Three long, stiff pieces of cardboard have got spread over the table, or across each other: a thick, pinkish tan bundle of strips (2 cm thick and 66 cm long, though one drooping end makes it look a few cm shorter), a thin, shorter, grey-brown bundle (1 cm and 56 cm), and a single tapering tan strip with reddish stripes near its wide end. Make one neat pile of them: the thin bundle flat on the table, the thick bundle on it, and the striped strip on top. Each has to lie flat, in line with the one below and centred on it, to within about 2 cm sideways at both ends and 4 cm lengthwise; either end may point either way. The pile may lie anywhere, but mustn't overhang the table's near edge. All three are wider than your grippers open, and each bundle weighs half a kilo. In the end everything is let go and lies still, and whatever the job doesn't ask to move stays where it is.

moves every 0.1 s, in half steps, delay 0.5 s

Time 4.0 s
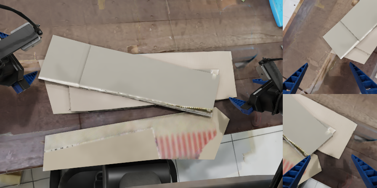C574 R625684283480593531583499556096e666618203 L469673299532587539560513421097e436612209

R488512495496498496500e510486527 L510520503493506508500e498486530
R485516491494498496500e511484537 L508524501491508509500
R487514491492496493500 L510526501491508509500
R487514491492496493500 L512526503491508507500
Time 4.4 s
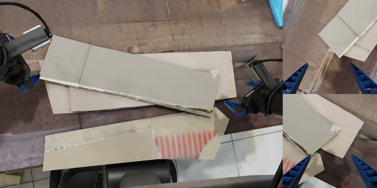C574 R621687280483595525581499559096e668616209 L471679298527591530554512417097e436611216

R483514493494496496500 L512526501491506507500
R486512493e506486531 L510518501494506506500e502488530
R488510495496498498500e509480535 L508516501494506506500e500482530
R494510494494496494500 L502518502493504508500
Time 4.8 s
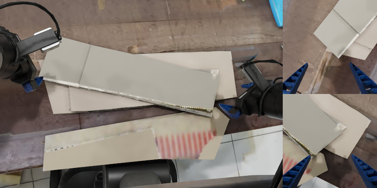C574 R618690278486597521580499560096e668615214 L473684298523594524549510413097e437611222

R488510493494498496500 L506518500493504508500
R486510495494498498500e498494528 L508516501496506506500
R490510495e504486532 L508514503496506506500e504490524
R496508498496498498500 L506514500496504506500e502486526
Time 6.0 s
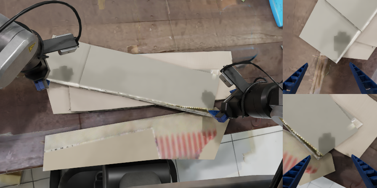C574 R612696275491599511578500563096e667615227 L477694298513599509539504408097e441611237

R494506498498498500500e500484526 L504508500498504504500
R498504498496496498500 L504510500e505490518
R496504498 L504510500496502502500e504486520
R494504496498500498500 L500506500496502504500
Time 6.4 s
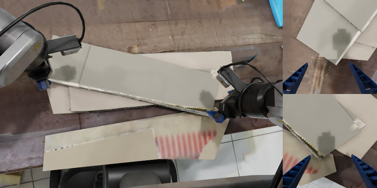C574 R611697274493599510577499563096e667613231 L478696298511599507538503407097e442609239

R496506496e496492522 L502506502498502504500
R494504498498500498500e498486524 L504506500
hold
Le500492506
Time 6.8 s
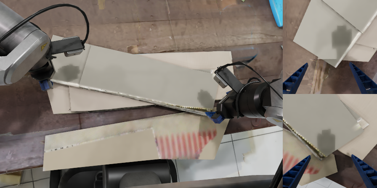C574 R610698273494599508577500564096e667612235 L479698298509599505536502407097e443610242

Le500492506
hold
hold
hold
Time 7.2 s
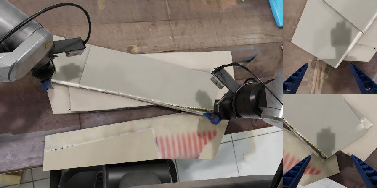C574 R609699273495600507577500564096e666611237 L479699298508600504535501406097e444609244

hold
hold
hold
hold
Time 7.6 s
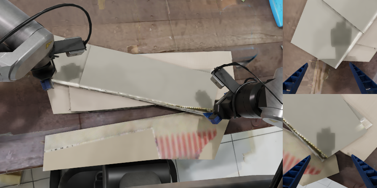C574 R609699273495600507577500564096e666611238 L479699298507600504535501406097e444608244

R498512502500500500495 L500512500500502500495
R494522502500500500495 L500522500500502500495
R492526501500498502495 L504528498498500500495
R492526501 L504528496
R496518500e495498512 L502518498
R488508503500500500495e493496517 L510508497500502500495
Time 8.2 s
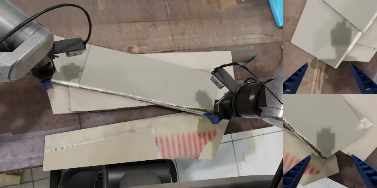C574 R609699273495600506577500564096e666611238 L479699298507600504535501406097e444608244

R487502511502500498495 L520504500500502500495
R483502511500500500495 L524504498500502500495
R483500507500498500495 L522502500500500500495e505494510
R483498507500498500495 L520500496500500500495e503492510
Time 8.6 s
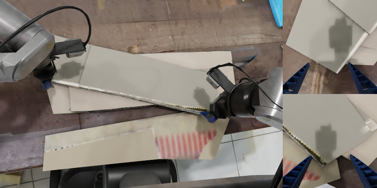C574 R608704273495600506577500564090e664614238 L479704299507600503535500406090e446611245

R477498506502500502495e491496519 L520500496500502498495
R473498506502500504495e492492521 L524500498500504498495
R471496506502496506495 L526498496500504496495
R467496506501496508495 L530498496500504496495
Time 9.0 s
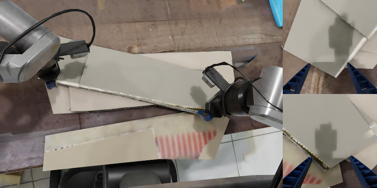C574 R606705274496600506577500564083e662615241 L482705298507600503535501406084e447612246

R467490506501498508495 L530494496500504494495
R467486506503498508495 L530488496500504494495
R467476506503496508508e501482516 L530480496500504494508
R469468508503496508500e505474518 L532472500501504492500
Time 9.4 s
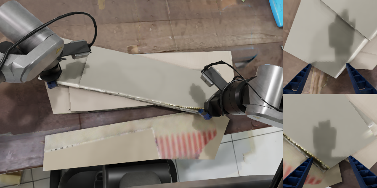C574 R606705275499600505578498563080e661614244 L482705298505600503536501407080e447611247

R469470512505496510500 L532474502501504492500e497478510
R469476510505496510500 L532480500501504492500e497480510
R469484508503496508500 L532488498500504494500
R469488510503496508500 L530494498500502494500
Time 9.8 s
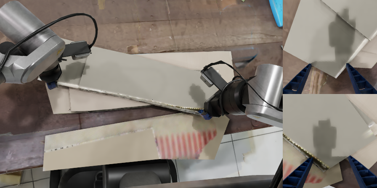C574 R606705274499600504578498563078e661614245 L481705298503600503536502407080e446610247

R469490508503498510500 L530498498501504492500
R467490508503498510500 L530498500501504492500
R469492508503496508500 L530498498501504492500
R469492508503496508500 L530498498501502492500
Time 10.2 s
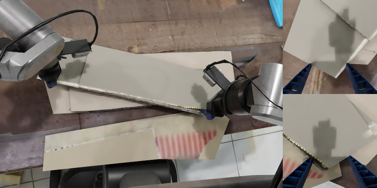C574 R606701274499600505577498563078e662610247 L481700298504600503536502407080e445606248

R469492508503496508500 L530498498501502492500
R469492508503496508500 L530496498501504492500
R469492508503496508500 L530496498500504494500
R469492508503496508500 L532498498500504494500
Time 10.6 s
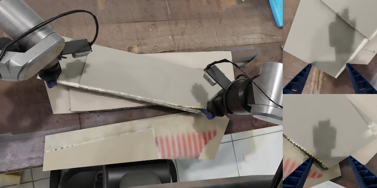C574 R606700274499600505578498563078e662610247 L481700298504600503536502407080e445606248

R469492508503496508500 L532498500501504492500
R469492508503496508500 L532498500501504492500
R469492508503496508500 L532498500501504492500
R471492518503496510500 L532498504501502492500
R472492530503494510500 L531498510501500492500
R475492540503494508500 L533496515501500492500
R475492542505494508500 L533496515500500494500
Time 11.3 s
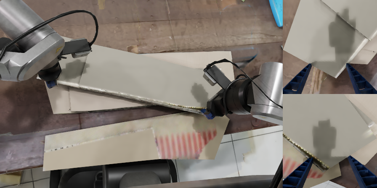C574 R606700274499600505578497563078e662610247 L481700298503600503536502407080e445606248

R473492540505494508500 L531496514500498494500
R473492540503494508500e490486523 L531498514501498492500
R471492540503492508500e490486525 L529498514501500492500
R474492530503494508500 L531496512501500492500e509492515
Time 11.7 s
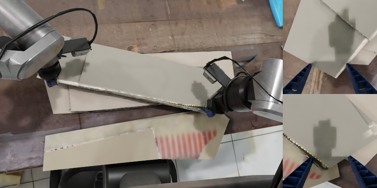C574 R606700277499600504577498564078e661609248 L481700299504600503537502407080e446606248

R474492528503494508500 L533496513500500494500e509492517
R472492532503492508500 L529496512
R471492538503494508500 L529496514500500494500
R471494538503494508500 L529498512500500494500
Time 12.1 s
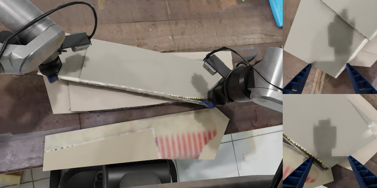C574 R607701282499600504575498566078e660608251 L481700301503600503539501408080e447607250

R473492538503494508500 L531498514501500492500
R473492538503494508500 L531498514501500492500
R471492540505494508500 L531496516502498494500
R471492534503494508500 L531494514502500494500
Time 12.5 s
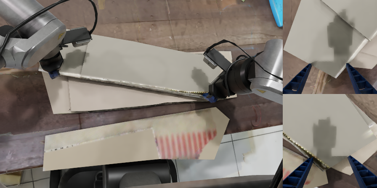C574 R608700288499600504573498568078e659607253 L482700304503600503542501409080e448606252

R470492532503494510500e489492517 L529496514500500494500
R469492536503494508500e487492519 L529496516500500494500
R475492536504494506500 L533496517503500492500
R473494534503494508500 L533494517503500492500e511494515
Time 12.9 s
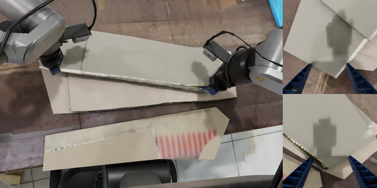C574 R608700293499600504571498570078e657607255 L482700306504600503544501410079e450606253

R473494534501494508500 L533496517500500494500e513492517
R471492538503494508500 L531494518500500494500
R471492540503494508500 L531496516500498494500
R472492532503494508500 L529498512502500494500
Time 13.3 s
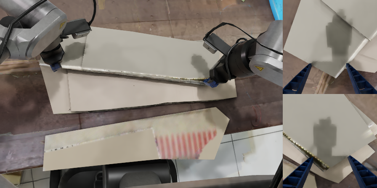C574 R608700300498600504569498572078e655606258 L482700309503600503546501411079e451607255

R470492532504494506500 L529498514502500494500
R469492534503494508500 L529498516502500494500
R471492536501494508500 L531496518500500494500
R471492536501494508500 L533494519500500494500
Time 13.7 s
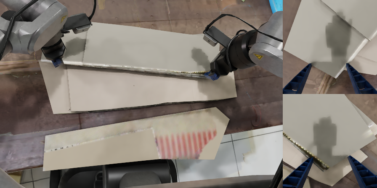C574 R609700305498600504567499574078e653606260 L483700311504600503549501413079e453606257

R471492536504494506500 L531494518502500494500
R471492536504494506500 L533496519502500494500
R471492534502494506500 L533496519502498494500
R472492530501494508500 L533494517502500494500
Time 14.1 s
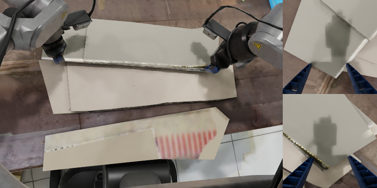C574 R610700311497600504565499576078e650606263 L483700313503600504551501414079e454606258

R470494530501494508500 L531496516500500494500
R469496534504494506500 L531498518500500494500
R469496536504494506500 L531498518502500494500e515494515
R471498534501494508500 L531496518503500492500e515494515
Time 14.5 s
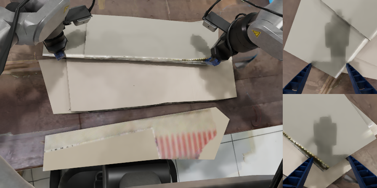C574 R610700317498600504563498577078e647607265 L483700316503600504553502415079e456607260

R469496534501496508500 L531496520502500494500
R469496536504496506500 L531500520502498494500
R470496526504496506500 L531498514
R468500524501494508500 L529502514
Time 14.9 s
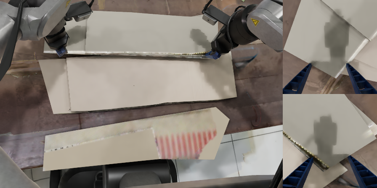C574 R611701322498600504561498579078e643607268 L484701318503600504555501417079e459607262

R470504528501494508500 L531504516502500494500
R470504532502496506500 L531506518
R468500522502496506500 L529502514
R469502512503498508500 L529504508
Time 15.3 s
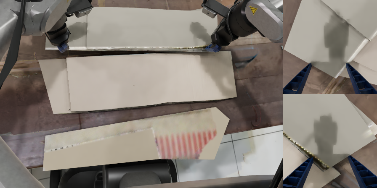C574 R611701328497600504560498580078e638608270 L484701321503600504557501418079e461607264

R469506508503498508500 L529508508500502494500
R472516504502498506500 L532516506500502494500
R470524502500496506500 L530522504502502494500
R470528500500496506500 L530526504502502494500
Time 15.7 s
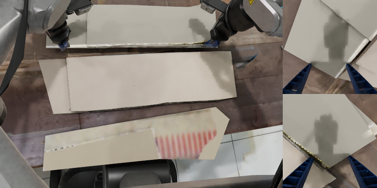C574 R611703332497600503558499582078e633609273 L484703323503600504559502419079e463608265

R468528500500498506500 L528526502
R470516498502498506500 L530514504500504494500
R478506498502498506514 L518504503500504494514
R488500503502496506506 L512498503502502494506
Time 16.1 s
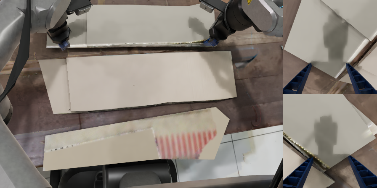C574 R611704334496600505558498582078e631610273 L484705324503600504559501419079e465609265

R498500504 L504500502
R504500502 L496500500
R510498501500500502507 L494498498500502498507
R512496497500502502508 L492496495500500500508
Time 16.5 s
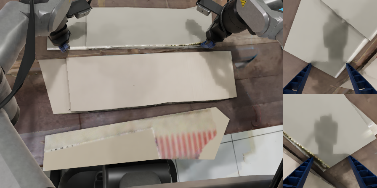C574 R611709333497600504558498582078e627612273 L484710323503600504559501419079e467612266

R514496495500502500505 L490496495
R512498495 L490498495
R510498497 L490498493
R508500497 L498498494
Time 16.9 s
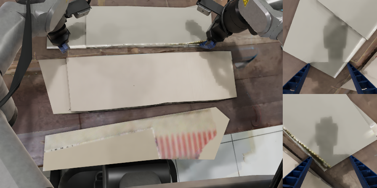C574 R610709334494600505556500583086e628612273 L484710324506600505558501419087e466611265

R504490496 L498488496
R504478494 L496478494
R508472497 L494472496
R506482498 L500482498
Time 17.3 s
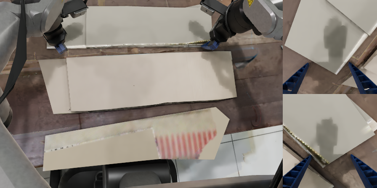C574 R613708333494600505557500582092e631611272 L482709323505600506559501419093e464611264

R502494500 L502492500
hold
hold
hold
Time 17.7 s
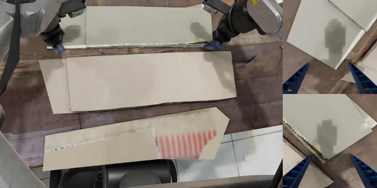C574 R614705333494600505557500582092e633610272 L481706322505600505559501419093e462609263

hold
hold
hold
hold
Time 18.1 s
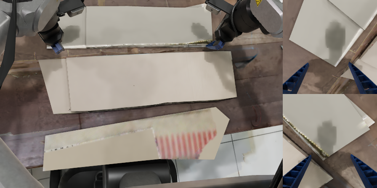C574 R614704332494600505557500582092e636609271 L480704322505600505558501419093e460608263

R503498490500496500500 L501498488
R504496480500494500500 L500496476
R506496476500494500500 L496498470
R506498478500494500500 L496500476
R506500478498494498495 L498500476
R506500478498494498495 L498500472
R506500476500492498500 L496502470500502500500
R508500475500492498500 L496502470
R506500474500494500500 L496500470
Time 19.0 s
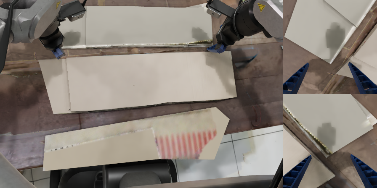C574 R615703329493600505554500584092e640608269 L481703318506600505559501419093e456607260

R508500477500494500500 L496500470
R508500477500492498500 L496502468
R505500480500494498500 L498502474
R504502480500494500500 L498502474498502500500
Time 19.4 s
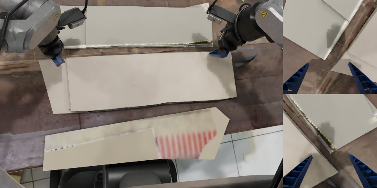C574 R615702325493600504550500587088e644608267 L481702313506600505558501419093e453606257

R506502478500494500500 L498502472
R508502475498492498500 L496504468
R506502474498492498500 L496504468
R506502474500492498500 L496504470500502502500
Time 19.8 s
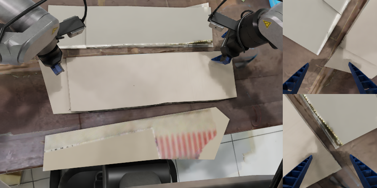C574 R616702321493600504546500589088e648607264 L481702307506600506558501419093e449604253

R506504474500494500500 L498502470
R506504474500494500500 L498502468e486504477
R506502478500494498500 L498504474e488506479
R506502478500494498495 L498502474500500500495
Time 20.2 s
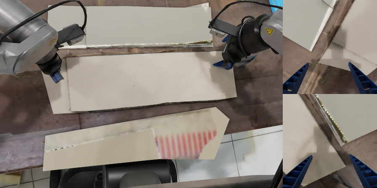C574 R617701316493600503541500591088e652606262 L481702301507600505558500419093e446603250

R506502478500494500495 L498500474500502500495
R506502476498494500500 L498502472
R506502474498492498500 L498502470
R504502474500492498500 L498502468
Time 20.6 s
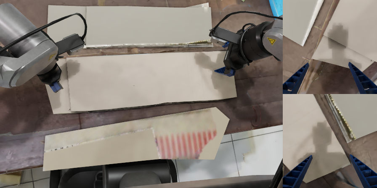C574 R617702311493600503537499593088e655605259 L481702295506600505557500418093e443602246

R506504474500492500500e513504481 L498504468
R506504474500492500500e513504481 L498504468
R506502478 L498502472
R504500480500496500495 L498502474
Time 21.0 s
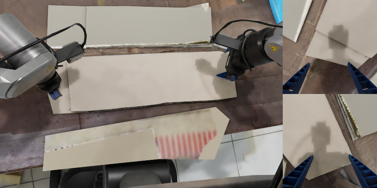C574 R618701307493600503533500595084e657604257 L481702290506600505557500418089e441601243

R504500480500494500495 L498502472
R506502476500492498500 L498504468
R506502476500492498500 L498504468
R504502474498492500500 L498502468
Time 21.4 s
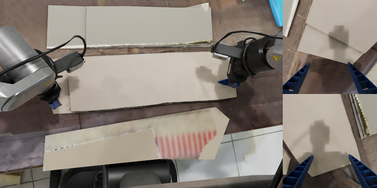C574 R619702302493600503528499596084e660604254 L480702284506600505557500418089e439600240

R506502474498492500500 L498502468
R506502474500494500500 L498504468
R504502478500494500500 L498504472500502500500e494502479
R504504478500494498500 L498502472e494502479
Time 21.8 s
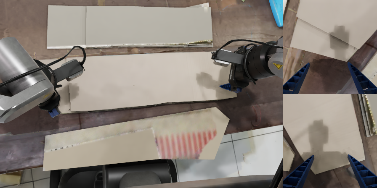C574 R620702298494600502523499597079e662602252 L480702278506600505557501418089e437598237

R504502476500494498500 L500500472
R504502472498494500500 L500500470
R506502474498492500500 L500502470
R506502476500492500500 L498502468
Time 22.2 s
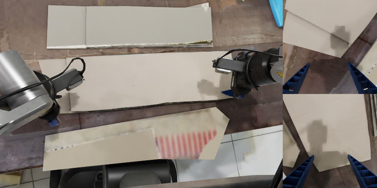C574 R620701293493600502518499598079e664601249 L480702272506600505557501418089e435597234

R506502476500494500500 L498502468
R506502474500494498500 L498502468
R504502478500494498500 L500502472
R504504476498494500495 L500502472498502500495
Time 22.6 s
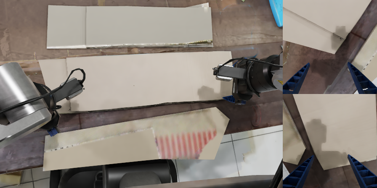C574 R621701288494600501514500599079e666600247 L480702267506600505556501417089e434596230

R506502476500492500495 L498502470500502500495
R506502474500492500495 L498502468
R504502474498492500500 L499502466
R504502474498494500500e507502483 L500502468
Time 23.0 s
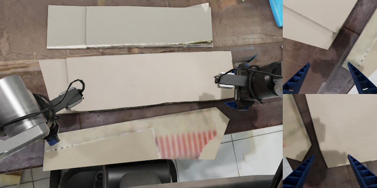C574 R622701285494600502510499600079e667598245 L480702262506600505556501417089e433595228

R504502474500494500500e507502483 L501502466
R506502474500494498500 L501502466
R504502480500494498500 L498502470
R504502478500494500500 L500502472498502500500
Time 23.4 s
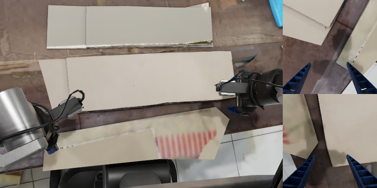C574 R622702279494600501504499600073e669597243 L480702256506600506556501417085e432593225

R506502474500492500500 L500502470
R506502474498492500500 L500502468
R504502476498494500500 L498502468
R504502478500494500500 L500502472
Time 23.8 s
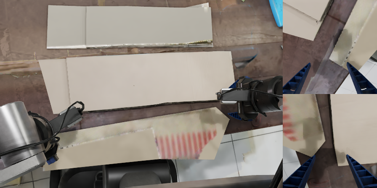C574 R623702275494600501500499600073e670596240 L480702250506600506556501417085e431591222

R504502480 L500502476e497500482
R503502482498496500500 L500502478e497500482
R503502484 L500500480
R501502484500496500500 L501500482
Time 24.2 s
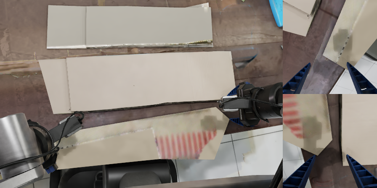C574 R624702271494600500495499600073e671595238 L480702244506600505555501417085e431590220

R501502486 L501502486
R501502486500496500500 L501502486
R503502488500496498495 L501500486
R503502490498498498495 L501500486
